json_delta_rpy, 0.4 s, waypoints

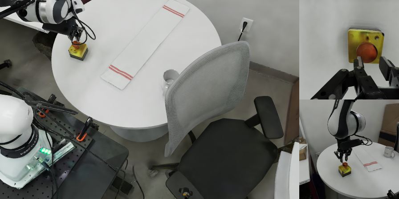R 512 214 116, -1 0 -100, -22 97 0, 33. Camera -7 -526 1098, 38 23 -90, 51 -86 0

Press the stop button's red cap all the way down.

{"arm": {"position": {"x": -6.5, "y": -5.4, "z": 8.2}, "rotation": {"roll": -0.1, "pitch": -0.5, "yaw": 0.0}, "grip": 0.00}}
